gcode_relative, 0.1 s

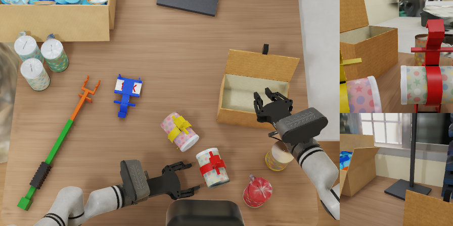R 426 -168 237, 83 35 -44, 38 -92 0, 23. L 270 -1 41, 31 -87 -38, -94 -34 0, 56. Camera -6 51 1324, 34 0 -94, 1 -100 0

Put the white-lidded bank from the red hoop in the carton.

T1 G91 G1 X0.0 Y0.0 Z0.0 A0.0 B0.0 C0.0 S21.9
T2 G91 G1 X0.3 Y-1.0 Z-0.1 A0.0 B0.0 C0.0 S56.1
